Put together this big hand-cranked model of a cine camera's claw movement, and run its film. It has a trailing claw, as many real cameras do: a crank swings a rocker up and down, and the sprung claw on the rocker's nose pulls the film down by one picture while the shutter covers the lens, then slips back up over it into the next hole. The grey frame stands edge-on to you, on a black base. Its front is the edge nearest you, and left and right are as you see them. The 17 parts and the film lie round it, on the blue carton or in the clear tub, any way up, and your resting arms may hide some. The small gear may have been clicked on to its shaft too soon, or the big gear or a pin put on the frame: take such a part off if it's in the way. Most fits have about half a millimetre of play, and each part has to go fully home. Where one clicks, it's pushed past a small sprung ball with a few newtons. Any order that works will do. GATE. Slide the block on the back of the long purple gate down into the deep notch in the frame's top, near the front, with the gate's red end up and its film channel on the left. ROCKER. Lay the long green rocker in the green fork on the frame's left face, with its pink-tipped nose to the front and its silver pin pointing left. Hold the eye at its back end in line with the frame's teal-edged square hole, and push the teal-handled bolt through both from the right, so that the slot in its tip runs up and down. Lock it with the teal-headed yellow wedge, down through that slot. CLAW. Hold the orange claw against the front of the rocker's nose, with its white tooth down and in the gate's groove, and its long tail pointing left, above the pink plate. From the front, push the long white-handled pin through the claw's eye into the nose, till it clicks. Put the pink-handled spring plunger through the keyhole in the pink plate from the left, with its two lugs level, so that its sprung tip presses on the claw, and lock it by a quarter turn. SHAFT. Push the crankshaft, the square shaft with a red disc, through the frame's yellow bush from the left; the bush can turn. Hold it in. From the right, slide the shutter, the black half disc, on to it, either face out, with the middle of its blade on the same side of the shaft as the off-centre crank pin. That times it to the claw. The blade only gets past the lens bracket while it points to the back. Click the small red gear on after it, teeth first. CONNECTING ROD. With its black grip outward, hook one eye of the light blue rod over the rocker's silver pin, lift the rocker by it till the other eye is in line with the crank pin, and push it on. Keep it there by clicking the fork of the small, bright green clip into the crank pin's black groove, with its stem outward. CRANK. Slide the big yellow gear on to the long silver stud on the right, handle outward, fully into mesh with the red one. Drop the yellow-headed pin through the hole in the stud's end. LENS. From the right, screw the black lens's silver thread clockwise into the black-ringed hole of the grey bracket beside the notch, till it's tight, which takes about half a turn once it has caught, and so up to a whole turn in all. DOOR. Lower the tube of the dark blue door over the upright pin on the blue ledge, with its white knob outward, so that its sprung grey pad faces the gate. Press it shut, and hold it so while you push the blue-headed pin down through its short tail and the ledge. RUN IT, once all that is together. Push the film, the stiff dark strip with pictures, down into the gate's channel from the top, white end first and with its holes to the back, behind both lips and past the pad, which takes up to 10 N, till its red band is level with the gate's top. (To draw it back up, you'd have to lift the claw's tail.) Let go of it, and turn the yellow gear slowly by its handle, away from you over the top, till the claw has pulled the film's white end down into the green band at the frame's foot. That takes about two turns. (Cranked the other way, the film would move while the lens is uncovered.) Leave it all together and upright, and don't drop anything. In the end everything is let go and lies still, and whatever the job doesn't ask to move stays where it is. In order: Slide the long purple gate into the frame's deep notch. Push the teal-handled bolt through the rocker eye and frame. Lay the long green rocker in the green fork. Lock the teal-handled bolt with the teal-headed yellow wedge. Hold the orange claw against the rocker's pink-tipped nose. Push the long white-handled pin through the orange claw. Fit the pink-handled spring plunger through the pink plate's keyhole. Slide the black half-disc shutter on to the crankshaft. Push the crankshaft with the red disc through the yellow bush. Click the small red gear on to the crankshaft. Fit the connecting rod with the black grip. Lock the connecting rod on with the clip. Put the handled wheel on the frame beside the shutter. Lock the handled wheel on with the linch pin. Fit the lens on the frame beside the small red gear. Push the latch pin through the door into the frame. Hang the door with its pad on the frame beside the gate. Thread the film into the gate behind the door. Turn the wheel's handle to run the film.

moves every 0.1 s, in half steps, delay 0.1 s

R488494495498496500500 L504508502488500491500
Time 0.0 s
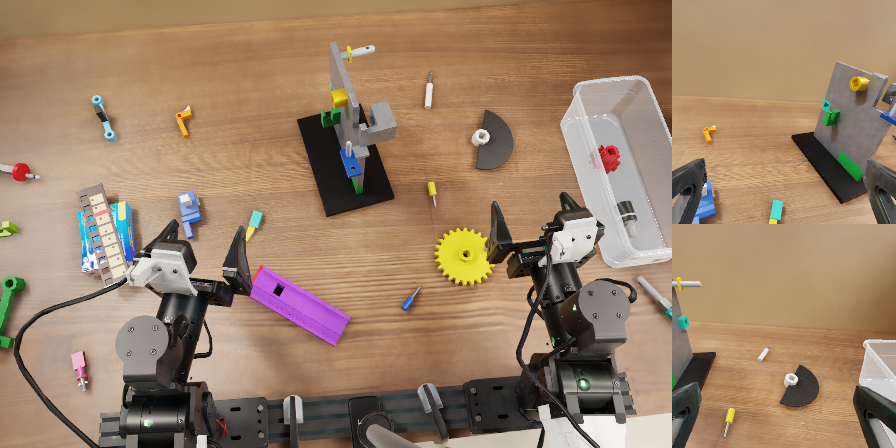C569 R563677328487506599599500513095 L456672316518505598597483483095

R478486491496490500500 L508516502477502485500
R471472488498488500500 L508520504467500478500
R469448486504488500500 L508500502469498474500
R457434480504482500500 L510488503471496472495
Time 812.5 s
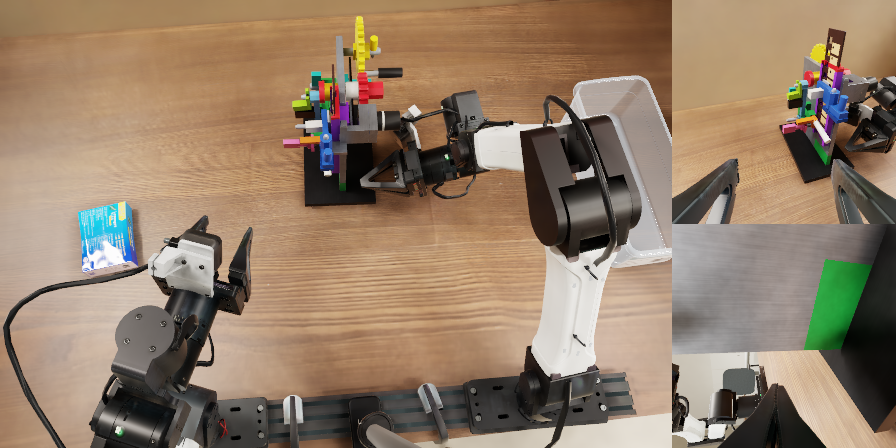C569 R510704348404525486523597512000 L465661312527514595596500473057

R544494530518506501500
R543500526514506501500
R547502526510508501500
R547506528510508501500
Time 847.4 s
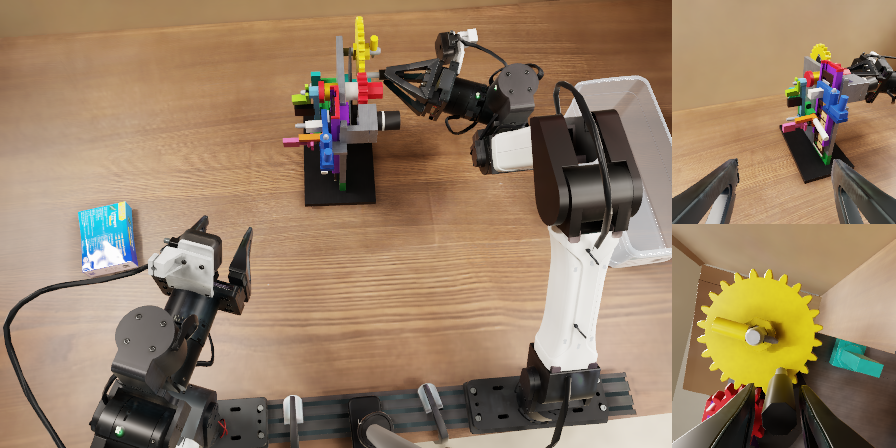C569 R516679381404492527499597524044 L465661312527514595596500473057

R512520539494522504500
R514520541496522504500
R514520541496522504500
R514514541496522504500
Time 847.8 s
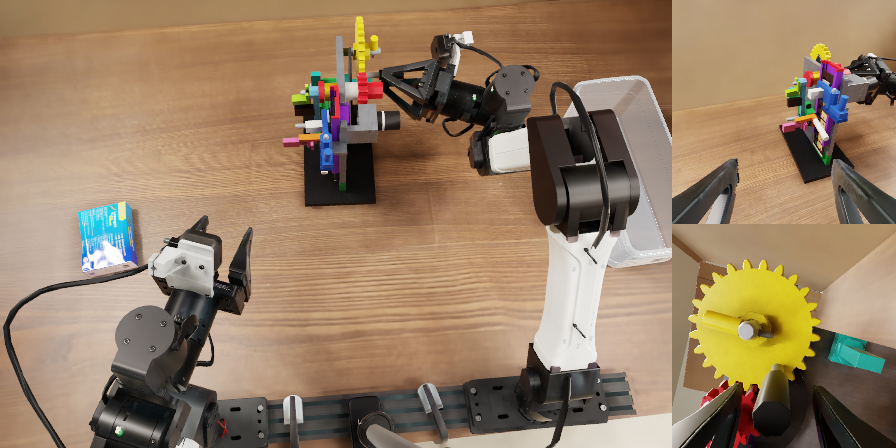C569 R516681381404493527499598521045 L465661312527514595596500473057

R514500539500522504500
R512490535502520504500
R511490529502516502500
R523492519502512502500
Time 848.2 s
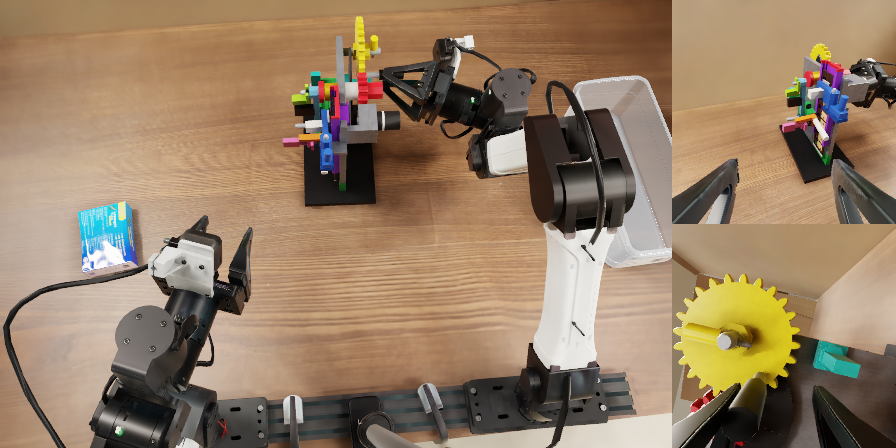C569 R517682384406493533500598520045 L465661312527514595596500473057

R534494508504508500500
R538496496
R545500488
R545504476
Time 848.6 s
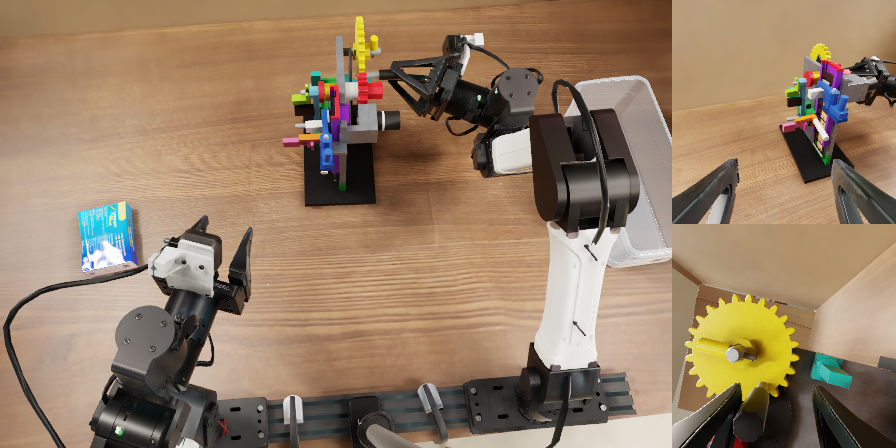C569 R522681386408492538500597523045 L465661312527514595596500473057

R542508468
R534506468496492500500
R530504468496492500500
R524502469494492500500
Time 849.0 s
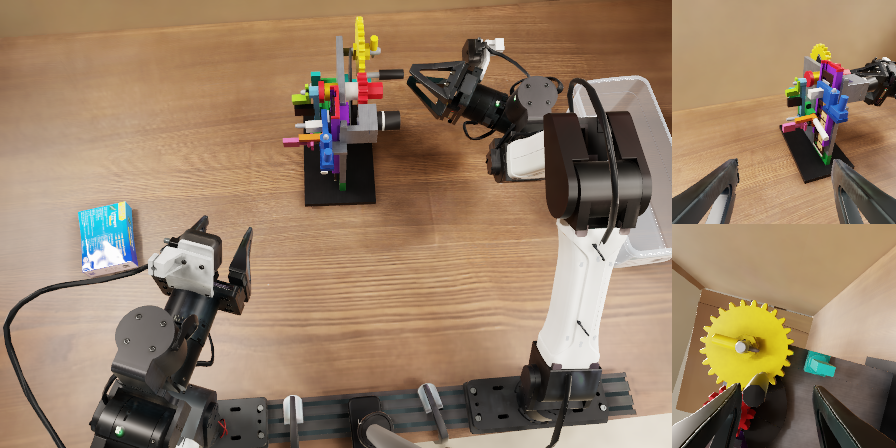C569 R528682384408491539501597524045 L465661312527514595596500473057

R520504469494492500500
R518500471496492500500
R515498473498492500500
R515498473496494500500
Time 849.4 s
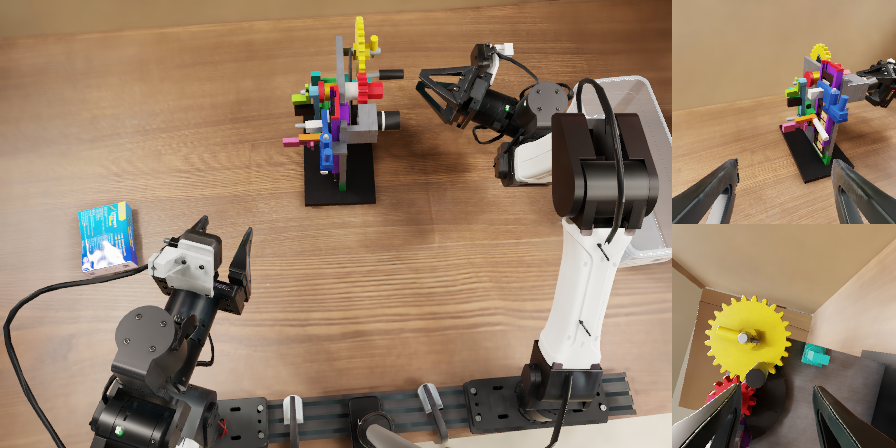C569 R531683383408491538501597523045 L465661312527514595596500473057

R515500473496494500500
R513498475496494500500
R509494478498494500500
R505496480498494500500
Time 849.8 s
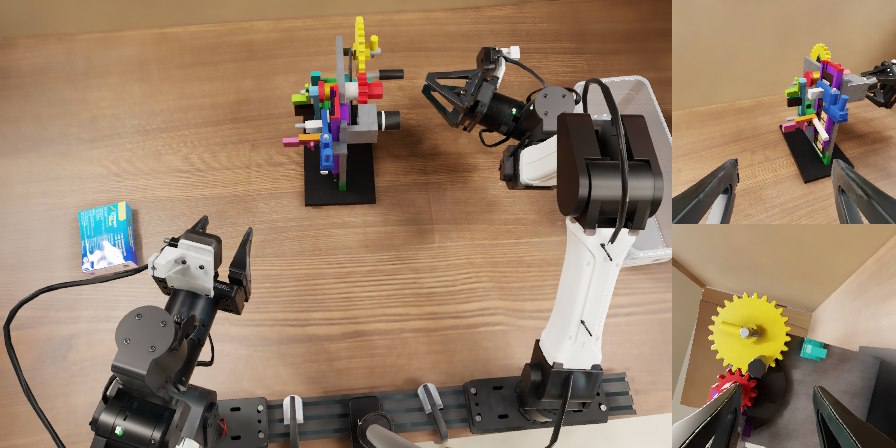C569 R534684382408492539500597522045 L465661312527514595596500473057

R501496480498494500500
R501496482496494500500
R501498482496494500500
R501496482496494500500
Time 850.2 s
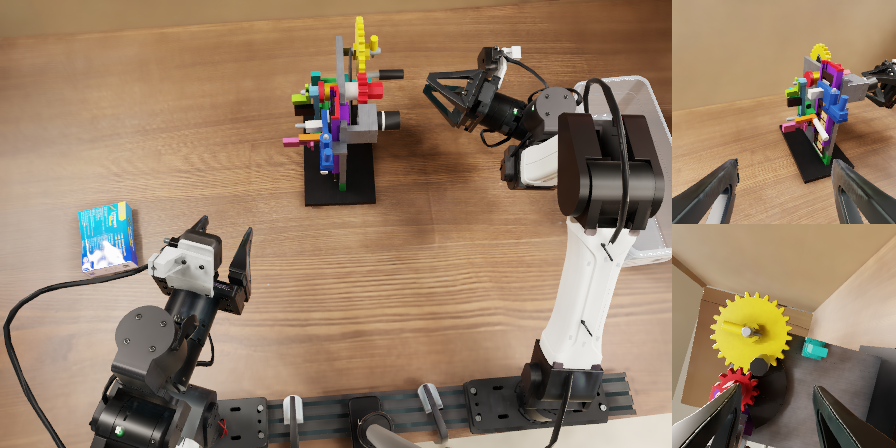C569 R534684381408492538500598522045 L465661312527514595596500473057

R501494486
R501490490
R500486494
R500486498
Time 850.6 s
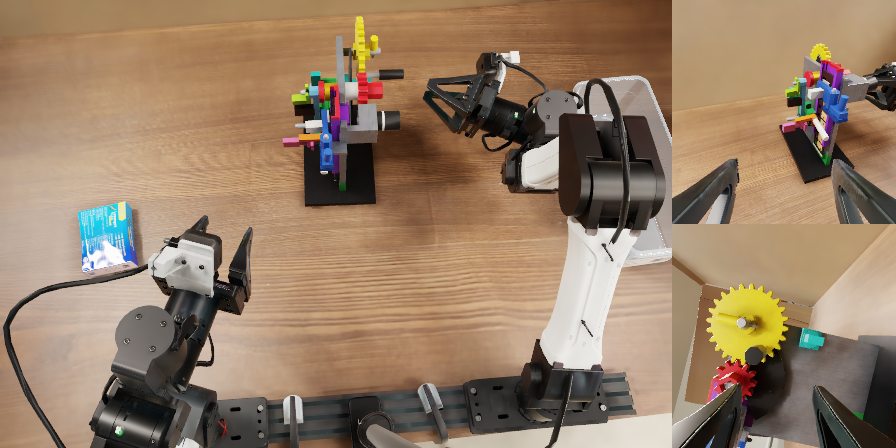C569 R534685379407493536500598519045 L465661312527514595596500473057

R500488500
R500494500
hold
hold
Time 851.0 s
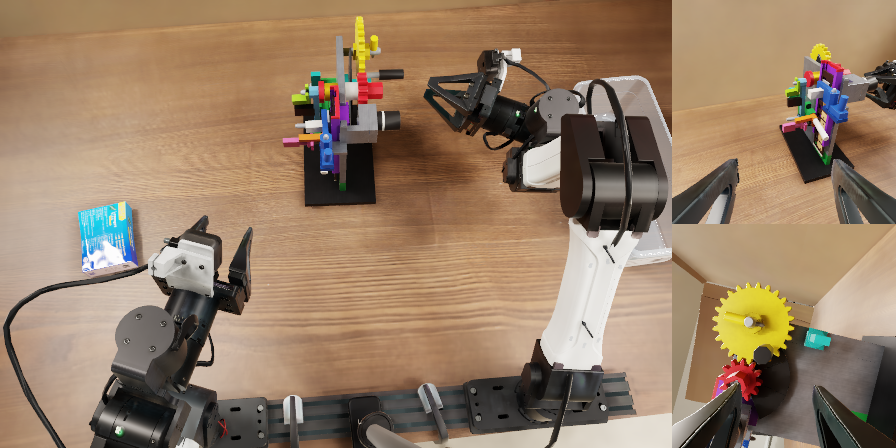C569 R534683379407492536500598521045 L465661312527514595596500473057

hold
R503492480511506489500 L508504508491508512494
R508486458519514477500 L517510517485518521494
R511474444534518466500 L527510521480526531491
R515468445548522460500 L535502520484534533494
R515474449552524457500 L539496518486538535491
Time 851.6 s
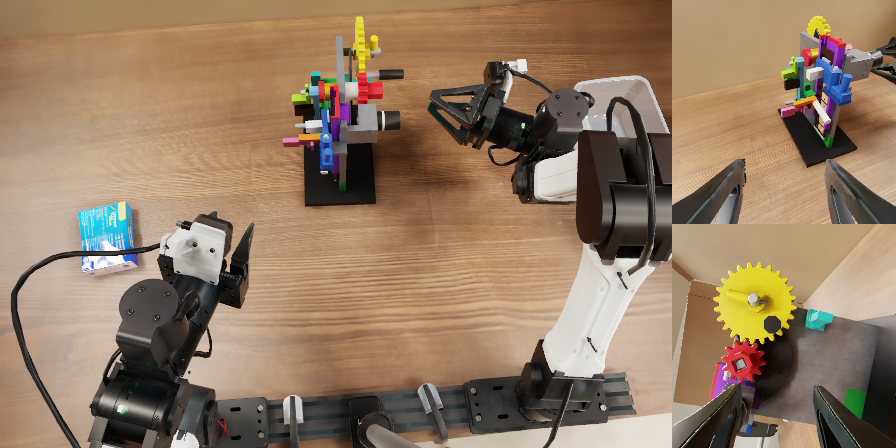C569 R535680369409502540512597523045 L467665315531530590593507465046

R517484449548524456500 L537498518486538535493
R515486451546524454500 L535502522488540531490
R513486451546524454500 L531506528491542528493
R512488453544524454500 L526526533493548518491
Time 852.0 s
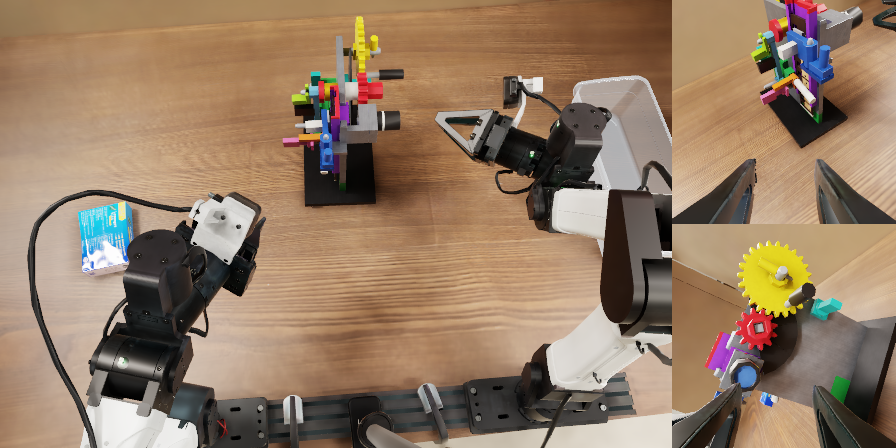C569 R536675357414510551533586538045 L471668320539546579584516449034

R514492453540524456500 L524540537498554508494
R511500473528518467500 L523526525504544500500
R509500472526516467500 L527528521504548496493
R510506464522518465500 L527536527502552492493
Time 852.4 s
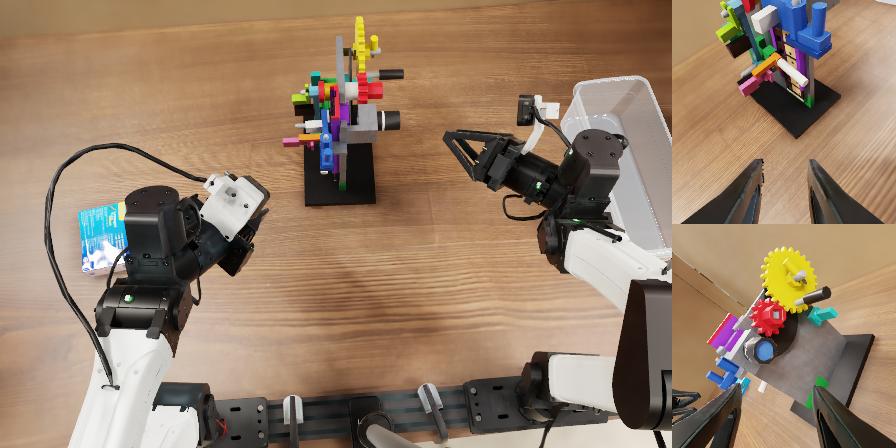C569 R538672350422515561551572547045 L472676326552552568572516433025

R506506470520514471500 L521530521500542494500
R508496470524516469500 L521530523502546492494
R510504462520518467500 L520520535511548491494
R510506468516514471500 L516514533510540493500
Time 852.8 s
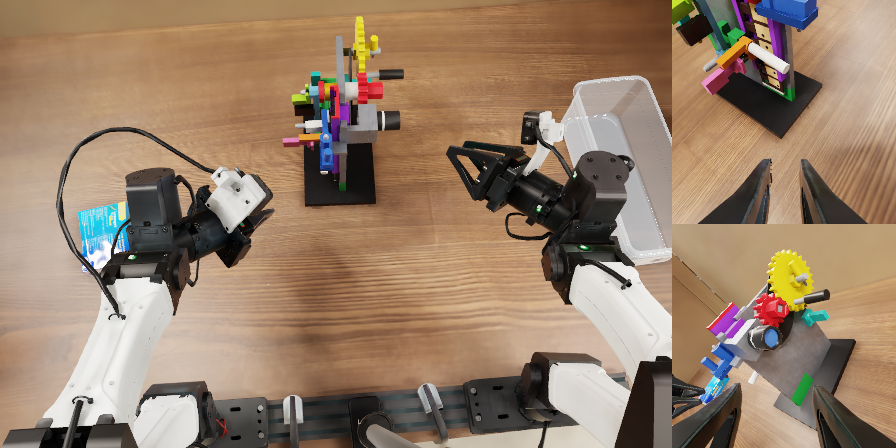C569 R539671341429519568564559550045 L473688331565555552558507419016

R512496471522516469500 L516520531508542492494
R512504465520518467500 L516522541511546491494
R509506472515516473500 L510518535508538492500
R513498473520518469500 L510526533509540490500
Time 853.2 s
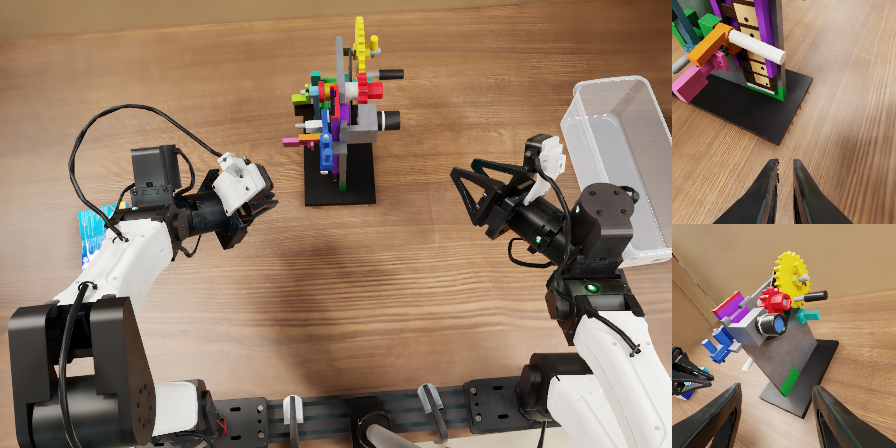C569 R540666334437517576574541553045 L474696336575555536542502409011

R516504465516520467500 L512528541511544489500
R513508475514518471500 L508522538511536491500
R517494475520520469500 L512528537513540491489
R520504469516522467500 L514528541513544489489
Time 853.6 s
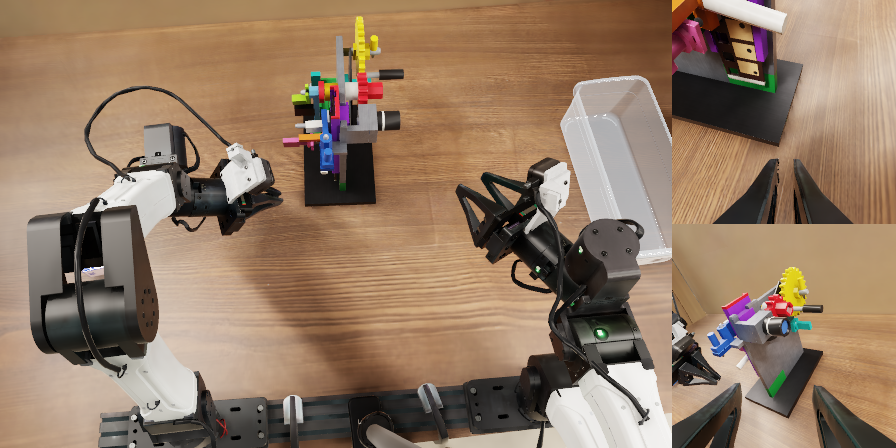C569 R541665327444517581582527550045 L475703340582554519525496403000

R517500475513520473500 L512526541515536489500
R521496481515520473500 L514530531519528489500
R521504483509520472500 L515524525517522489500
R519496479513520475500 L519526521511520491500
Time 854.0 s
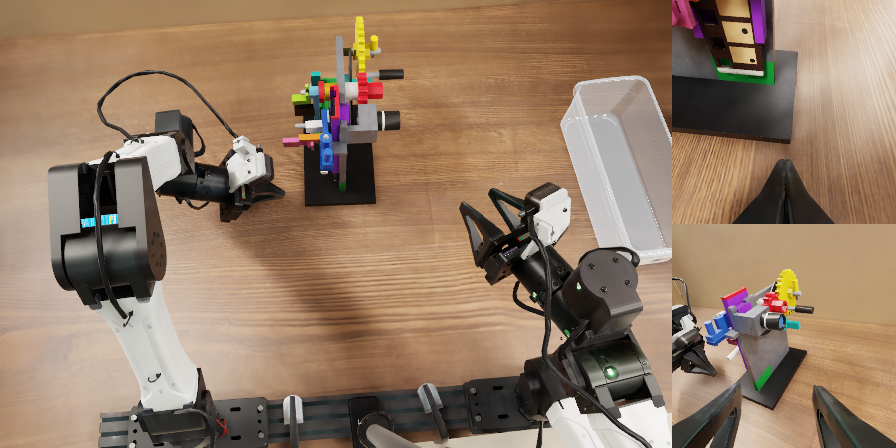C569 R542664320451516586587513547045 L475710345585552508510498401000

R519492485511520477500 L519526513507516490500
R520494497507518484500 L522518509507512490500
R522496507503516488500 L522512507504506492500
R518494509502512492500 L524508505502504492500
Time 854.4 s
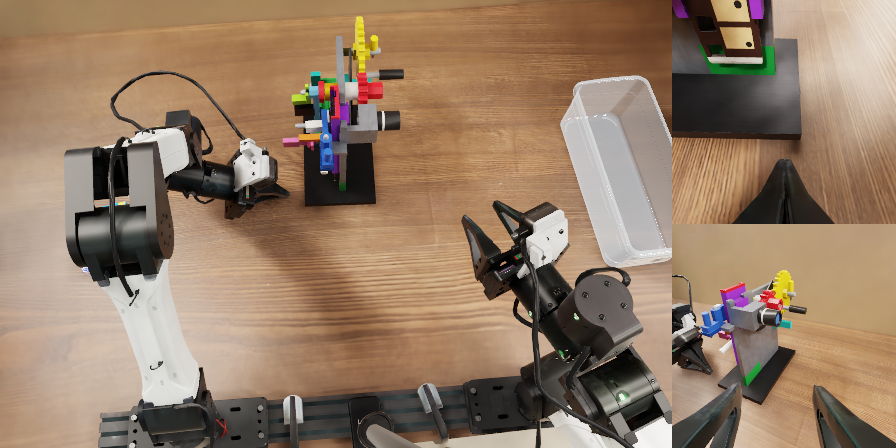C569 R544664318457515589590504543045 L477715346586551503504499400000

R510496505500506494500 L522508505502502492500
R506496502498504494500 L520512501498500492500
R504496502 L520514499494500492500
R502494502 L520514493492500492500
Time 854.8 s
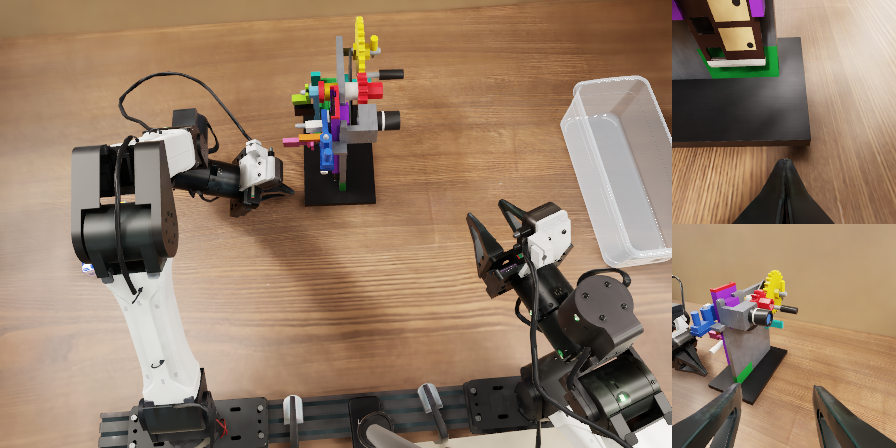C569 R545664318459515590591502541045 L479716348586552504503503400000

R500492502 L518512491492500492500
R498496502 L515506491492498492500
L513506489492498492500
L511506487490500491500
